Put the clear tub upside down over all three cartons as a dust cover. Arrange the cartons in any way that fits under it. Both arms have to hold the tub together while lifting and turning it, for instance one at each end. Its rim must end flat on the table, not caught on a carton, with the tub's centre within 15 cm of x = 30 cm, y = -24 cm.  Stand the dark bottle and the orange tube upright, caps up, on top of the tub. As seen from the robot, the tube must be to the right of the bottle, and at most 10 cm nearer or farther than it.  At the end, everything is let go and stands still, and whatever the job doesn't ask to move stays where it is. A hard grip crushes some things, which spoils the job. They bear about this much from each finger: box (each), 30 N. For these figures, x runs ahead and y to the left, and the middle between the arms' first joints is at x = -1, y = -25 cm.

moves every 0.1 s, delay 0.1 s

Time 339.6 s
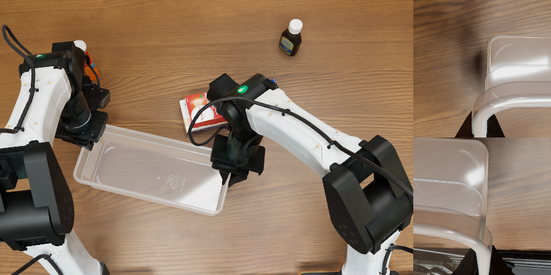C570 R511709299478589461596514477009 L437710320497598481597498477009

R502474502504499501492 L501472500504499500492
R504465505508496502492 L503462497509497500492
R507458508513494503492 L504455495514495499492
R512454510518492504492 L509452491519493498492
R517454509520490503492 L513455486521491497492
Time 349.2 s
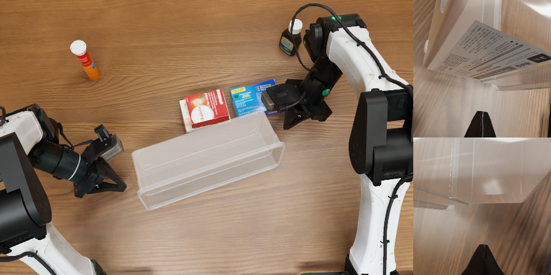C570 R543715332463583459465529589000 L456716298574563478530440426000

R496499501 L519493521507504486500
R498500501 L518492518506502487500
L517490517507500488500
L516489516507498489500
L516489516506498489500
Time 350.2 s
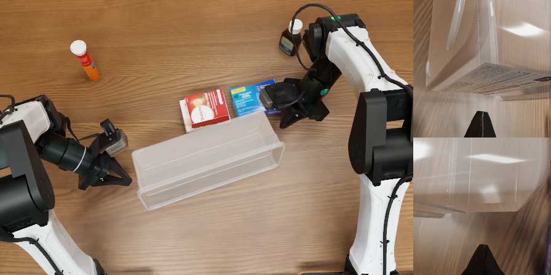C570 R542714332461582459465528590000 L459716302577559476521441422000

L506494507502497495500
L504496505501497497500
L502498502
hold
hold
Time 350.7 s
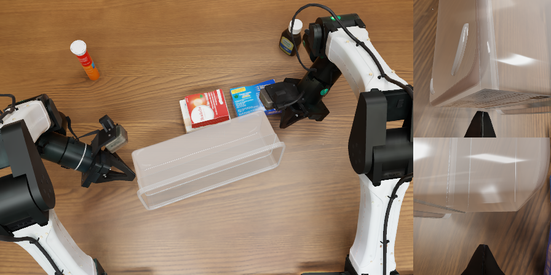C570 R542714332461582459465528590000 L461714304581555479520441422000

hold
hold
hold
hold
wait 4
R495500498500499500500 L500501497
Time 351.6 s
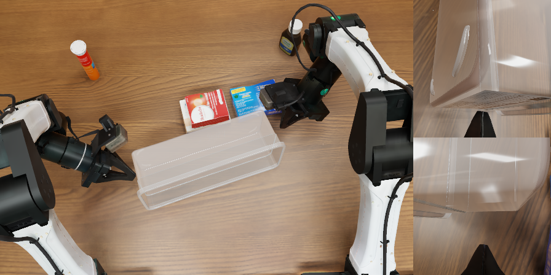C570 R542714332461583459465528590000 L461714304581555479521441422000

R490500496 L501501495
R486499494500498500500 L502501495500499500500
R486498493 L502500496
R489497496500499501500 L501498497
R491496497 L503496501
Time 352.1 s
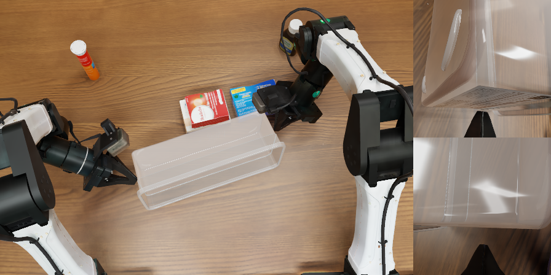C570 R538715331463583458463528588000 L462716301581554479521439424000

R491495497 L505496503
R489495496 L508495505
R491494497 L507494504
R491493497 L507493505
R490492497 L508494505503499500500
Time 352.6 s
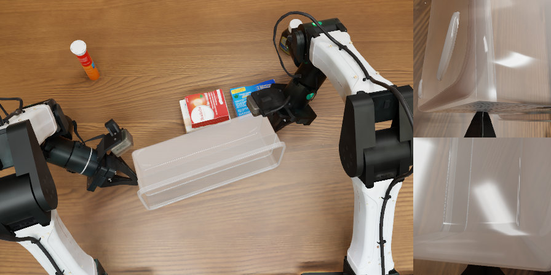C570 R536716330464583457463529588000 L463716302581555478521439424000

R491492498 L507494505503499499500
R491490498 L506493504503499499500
R491490498501500503500 L506493504503499498500
R491490498501500503500 L506493504503499498500
R491490498501500503500 L506493504503499498500
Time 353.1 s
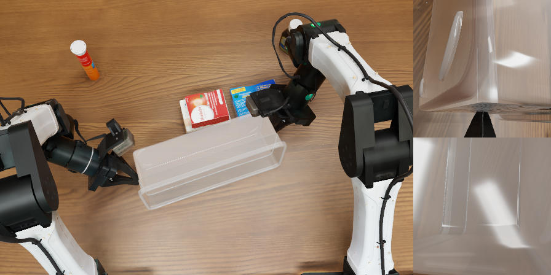C570 R536717330464583457464530588000 L463717302580556478522439424000

R491490498501500503500 L506493504503499498500
R491490498501500503500 L505493504503499498500
R491490498501500504500 L504493504502499498500
R490491498500500504500 L504495504502499498500
R491492498500501504500 L504496503
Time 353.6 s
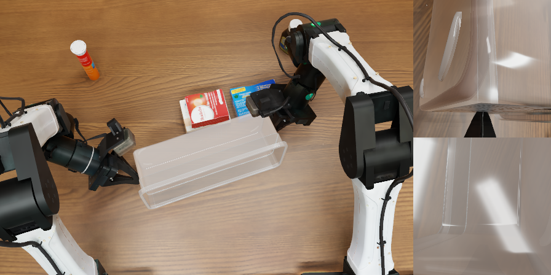C570 R536716330465584459464529589000 L464716302579557479522440423000

R491495498499501504500 L504496503
R491495498499501504500 L504497503
R491496498499501504500 L504497503
R491497498499501504500 L504497503
R491497498499501504500 L504497503
R491496498499500504500 L504497503
R491497498499500504500 L504497503
R491497498499500504500 L504497503
R491497498499501504500 L504497503
R491497498499501504500 L504497503
R490494497499500504500 L505494503
R489491497499500504500 L506491503
R489484498501501505500 L505485504504499498500
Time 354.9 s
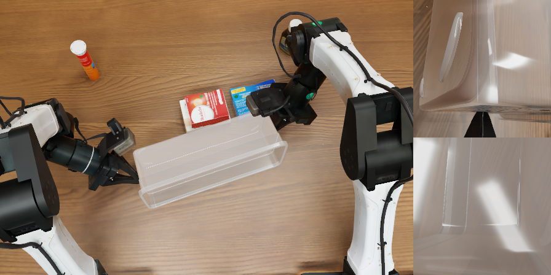C570 R537715330466585459464528589000 L464715302579558479523441422000

R489478498504501506500 L505479504506499499500
R489472497509501508500 L505474504510499500500
R489470497512501510500 L506472504514499501500
R490470497515501511500 L506471503517500502500
R490471498516500512500 L506472504518500503500
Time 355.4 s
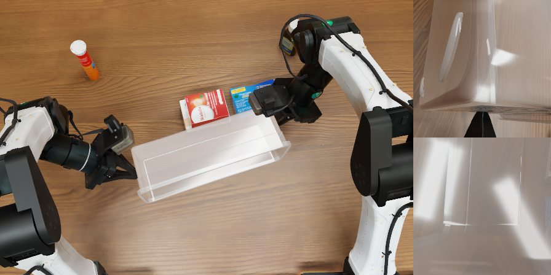C570 R536706330463589474463512592000 L463706303575565489525456414000

R490471497516500513500 L507472504519500503500
R491472497516500514500 L507472504519500502500
R491472496516500514500 L507472504519501502500
R491472495516499515500 L507473504519501502500
R491472495516498515500 L507473504519501502500
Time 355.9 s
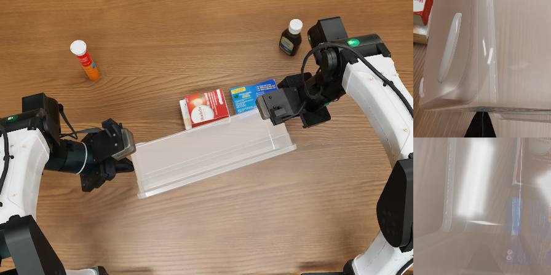C570 R537695331456590501464482592000 L463696305568573508527486405000

R491472494516497515500 L507473503519501502500
R491473496516497514500 L508474504518501502500
R492475497516497514500 L508476505518502502500
R494480503517496514500 L510480510518502502500
R496484507516496514500 L512485514518502502500
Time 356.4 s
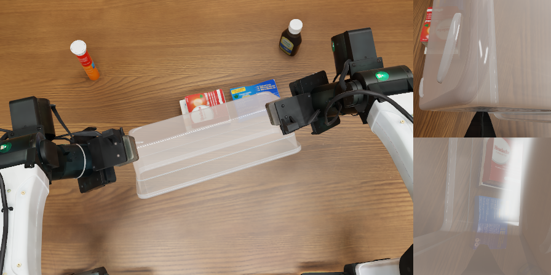C570 R538684332448581528468452582000 L464686308561573530525518405000

R498489512516495513500 L515490519517502501500
R499492514516494512500 L516493521516502501500
R500493516516494512500 L516495522515501502500
R500494515517493512500 L516496522515501502500
R500494515517493512500 L516497522515501502500
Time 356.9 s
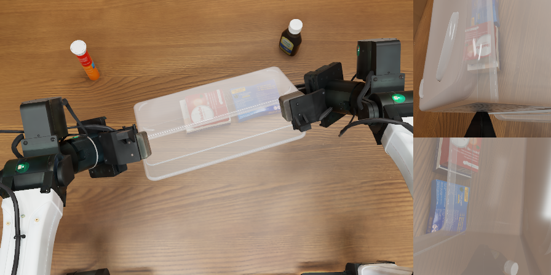C570 R542680342442564550475427564000 L468682319556565551521549415000

R500495514517493511500 L515498522515501503500
R499495514517492511500 L514499523515501504500
R499497513516492510500 L514499523515501504500
R499501512514492510500 L513500522514501505500
R498507510510492509500 L512503520512501504500
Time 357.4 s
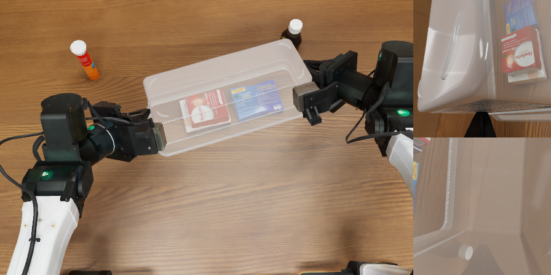C570 R547674352438539568480408535000 L473678329553551567516572433000

R496512507506492508500 L510506518509501504500
R495513504503493508500 L509509515506501504500
R495512503502493507500 L508508513505501504500
R495512502501493507500 L508508511505502504500
R494512502501493506500 L508507511505502503500
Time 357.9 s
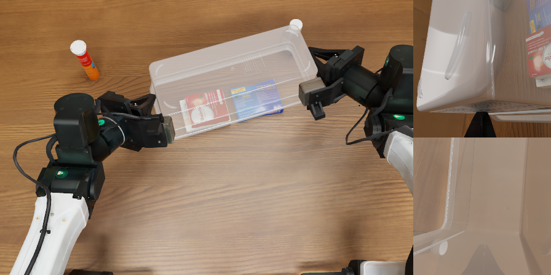C570 R549673357435526572484403520000 L475677335551543575513582444000

R494513500499493506500 L508508509503502503500
R495513500499493505500 L508508509503502503500
R495512501500494505500 L509507509504502503500
R494513499499494505500 L508507508503502503500
R493515497496494504500 L507508505500502503500
